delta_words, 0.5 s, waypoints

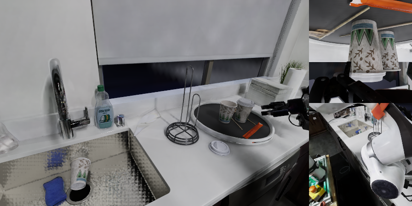R 589 344 718, -76 44 48, -55 -2 -84, 84. Camera 462, 2 41 91, 100 -4 0

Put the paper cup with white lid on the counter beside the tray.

R left 6 down 2 away 17 tipaway 3 tipleft 3
